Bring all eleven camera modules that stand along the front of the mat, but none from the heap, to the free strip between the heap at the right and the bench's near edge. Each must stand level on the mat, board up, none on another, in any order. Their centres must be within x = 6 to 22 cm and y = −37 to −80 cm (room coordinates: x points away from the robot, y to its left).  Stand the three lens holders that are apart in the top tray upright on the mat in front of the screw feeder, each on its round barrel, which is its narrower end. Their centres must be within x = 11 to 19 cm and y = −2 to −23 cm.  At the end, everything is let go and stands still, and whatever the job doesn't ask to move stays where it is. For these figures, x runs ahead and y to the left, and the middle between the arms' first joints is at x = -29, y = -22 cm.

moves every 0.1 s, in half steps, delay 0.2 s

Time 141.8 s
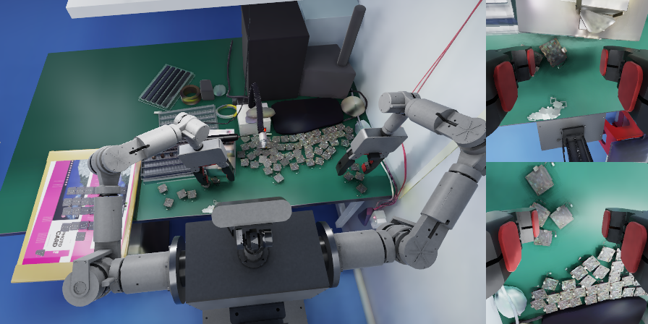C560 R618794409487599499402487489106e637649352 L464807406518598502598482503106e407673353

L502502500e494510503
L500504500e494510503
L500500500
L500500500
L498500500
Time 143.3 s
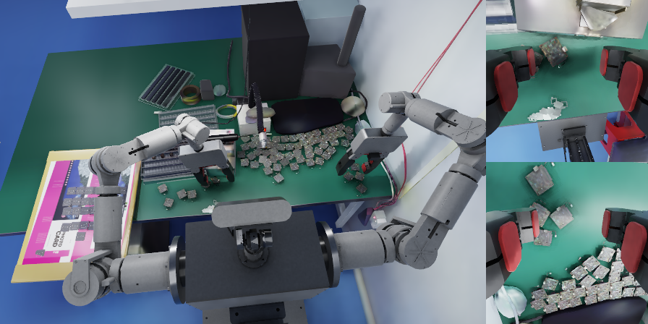C560 R618794409487599499402487489106e637649352 L464808404517598502598483502106e406673353

L502498486
L502498486
L502500486
L501500488
L501500490
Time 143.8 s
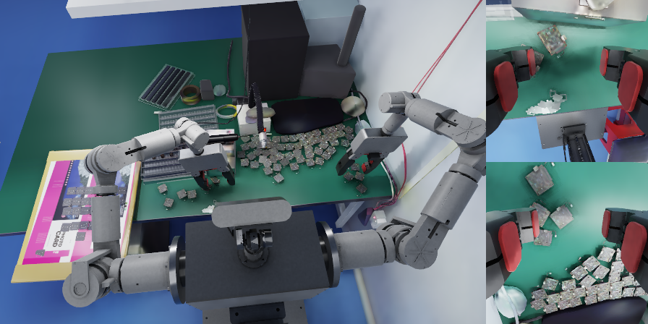C560 R618794409487599499402487489106e637649352 L465808400517598501598482502106e405670352

L501500492
L501500492
L501500492
L501500494
L501500494
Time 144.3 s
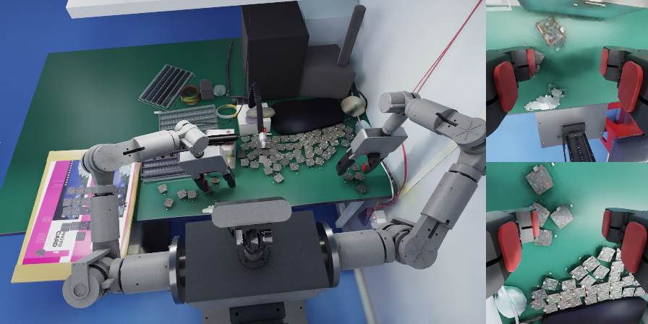C560 R618794409487599499402487489106e637649352 L465808397518598501598482502106e404668351

L501500494
L500500496
L500500496
L500500496
L500500496
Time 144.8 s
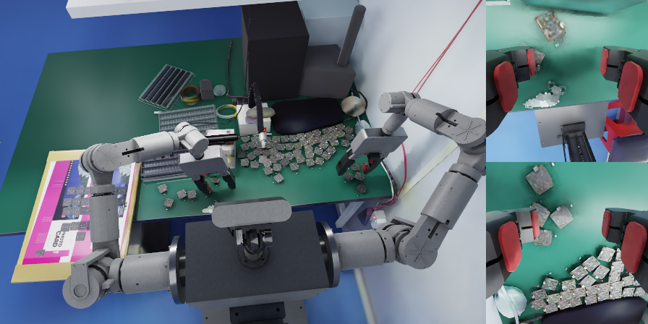C560 R618794409487599499402487489106e637649352 L465808396518598502598482502106e404667351

L500500496
L500500496
L500500496
L500500496
L500498496
